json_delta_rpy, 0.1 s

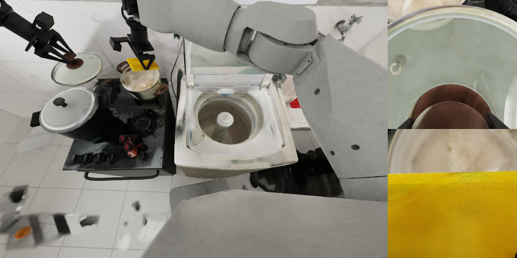R 708 174 171, 0 24 -97, 93 35 9, 69. L 715 440 223, -9 -49 -87, -98 18 0, 46. Base. Head -12 66. Camera 173 45 555, 41 -8 -91, -18 -98 1

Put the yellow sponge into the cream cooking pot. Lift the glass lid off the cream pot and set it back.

{"right": {"position": {"x": 6.5, "y": 1.6, "z": -3.2}, "rotation": {"roll": -0.5, "pitch": -1.1, "yaw": 1.5}, "grip": 0.66}, "left": {"grip": 0.40}}
